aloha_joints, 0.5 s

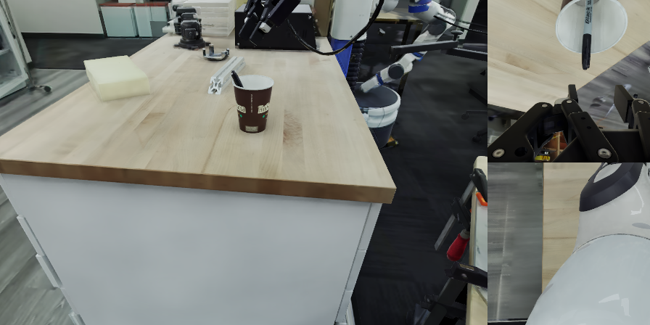R joints -4 2 3 -122 47 133 -91, 615 82 200, 30 51 -81, -86 51 1, 42. Camera 283 612 324, 46 -69 -56, -84 -55 0
[-0.069, 0.033, 0.044, -2.125, 0.813, 2.327, -1.585, 0.48]

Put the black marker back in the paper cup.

done
